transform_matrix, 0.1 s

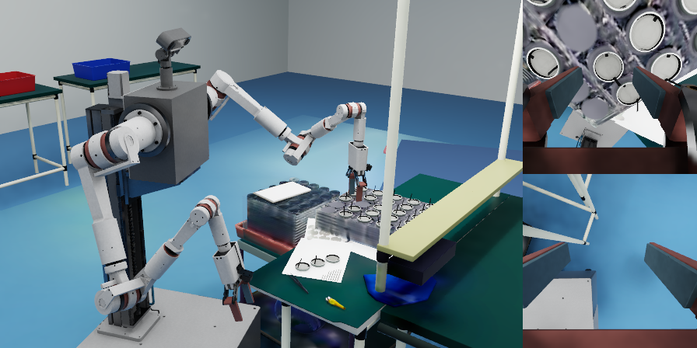R 454 -399 28, 28 1 -96, -2 -100 -2, 78. L 639 267 131, 0 -1 -100, 53 -85 0, 58. Base. Camera 898 -1636 902, -29 89 -34, 95 31 0
right matrix: 0.960 -0.021 0.280 0.454 -0.025 -1.000 0.011 -0.399 0.280 -0.017 -0.960 0.028; gripper: 0.078
left matrix: 0.850 0.527 -0.002 0.639 0.527 -0.850 -0.005 0.267 -0.004 0.004 -1.000 0.131; gripper: 0.058
base: 0.000 0.000 0.000

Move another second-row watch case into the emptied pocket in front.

right matrix: 0.959 -0.022 0.282 0.454 -0.025 -1.000 0.010 -0.399 0.281 -0.017 -0.959 0.028
left matrix: 0.850 0.527 -0.002 0.639 0.527 -0.850 -0.005 0.267 -0.004 0.004 -1.000 0.125
base: 0.000 0.000 0.001
